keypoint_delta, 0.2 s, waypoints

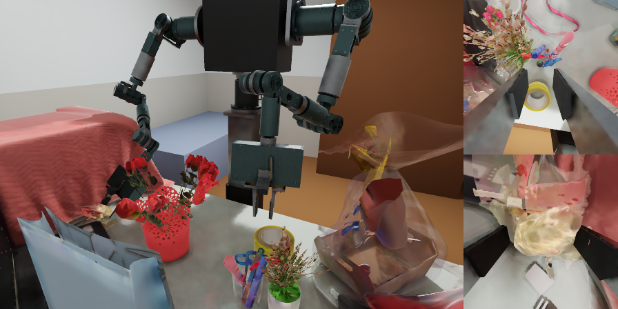R -451 536 875, -55 73 -40, -72 -17 67, 76. L 72 335 543, -4 99 -13, -96 -1 26, 28. Base. Head 0 58. Camera 569, 0 34 94, 100 0 0

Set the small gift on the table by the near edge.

R500500500492498507508502493 L500500500505500499496500501 B500500500
